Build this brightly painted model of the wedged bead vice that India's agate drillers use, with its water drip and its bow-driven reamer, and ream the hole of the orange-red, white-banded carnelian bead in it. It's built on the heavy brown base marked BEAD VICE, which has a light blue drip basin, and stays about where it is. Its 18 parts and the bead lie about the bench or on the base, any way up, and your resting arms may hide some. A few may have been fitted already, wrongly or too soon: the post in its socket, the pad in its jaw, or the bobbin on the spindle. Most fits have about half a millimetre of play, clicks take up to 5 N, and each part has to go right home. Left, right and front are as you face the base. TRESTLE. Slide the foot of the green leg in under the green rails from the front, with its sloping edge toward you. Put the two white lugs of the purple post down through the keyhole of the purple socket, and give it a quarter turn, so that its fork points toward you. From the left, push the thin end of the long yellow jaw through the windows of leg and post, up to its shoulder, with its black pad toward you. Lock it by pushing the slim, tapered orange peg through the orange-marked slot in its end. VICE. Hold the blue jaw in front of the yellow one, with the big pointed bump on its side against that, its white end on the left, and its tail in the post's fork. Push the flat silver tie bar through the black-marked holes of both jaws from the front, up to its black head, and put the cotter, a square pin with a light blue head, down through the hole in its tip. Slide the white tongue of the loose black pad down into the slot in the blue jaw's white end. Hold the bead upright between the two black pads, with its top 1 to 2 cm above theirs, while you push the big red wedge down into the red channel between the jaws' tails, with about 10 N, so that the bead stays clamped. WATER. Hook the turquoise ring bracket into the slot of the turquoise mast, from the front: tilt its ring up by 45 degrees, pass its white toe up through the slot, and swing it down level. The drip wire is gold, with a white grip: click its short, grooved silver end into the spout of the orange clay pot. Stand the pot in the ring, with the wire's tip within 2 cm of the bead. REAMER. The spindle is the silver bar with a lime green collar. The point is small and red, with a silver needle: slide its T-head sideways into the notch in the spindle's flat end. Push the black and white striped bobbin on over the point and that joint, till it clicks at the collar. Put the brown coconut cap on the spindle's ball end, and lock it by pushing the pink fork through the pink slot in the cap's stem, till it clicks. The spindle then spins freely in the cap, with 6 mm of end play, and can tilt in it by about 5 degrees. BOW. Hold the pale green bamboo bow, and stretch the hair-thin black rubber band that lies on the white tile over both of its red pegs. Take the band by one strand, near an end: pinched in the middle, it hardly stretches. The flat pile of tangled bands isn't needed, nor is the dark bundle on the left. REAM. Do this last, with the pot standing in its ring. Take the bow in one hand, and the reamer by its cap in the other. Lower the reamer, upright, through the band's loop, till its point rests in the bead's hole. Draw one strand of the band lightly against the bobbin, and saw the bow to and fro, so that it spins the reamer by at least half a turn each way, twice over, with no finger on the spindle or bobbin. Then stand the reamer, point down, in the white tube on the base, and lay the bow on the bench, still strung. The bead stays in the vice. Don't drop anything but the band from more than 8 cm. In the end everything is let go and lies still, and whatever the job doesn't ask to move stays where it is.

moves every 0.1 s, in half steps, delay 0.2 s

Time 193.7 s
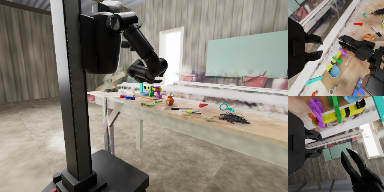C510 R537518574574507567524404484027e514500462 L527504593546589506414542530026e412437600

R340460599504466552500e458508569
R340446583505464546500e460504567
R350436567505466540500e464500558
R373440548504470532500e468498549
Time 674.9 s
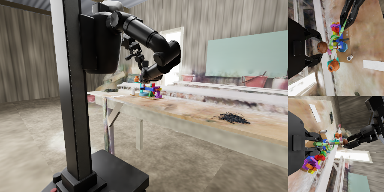C510 R502528571498527596600500502016e526482429 L502507603536589527441500581054e399430603

hold
hold
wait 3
R501500508
R501500516
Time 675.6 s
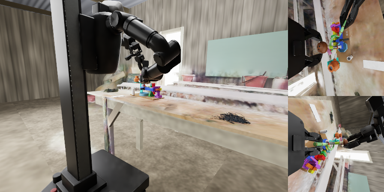C510 R502528570499527596600500501016e526482429 L502507603536589527441500581054e399430603

R501500526
R500500531
R500498531
R500498520
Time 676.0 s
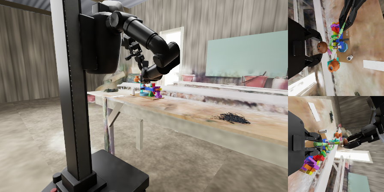C510 R502528574499527596600500501016e525484431 L502507603536589527441500581054e399430603

R500498522
R501500528
R500500531
R500500520
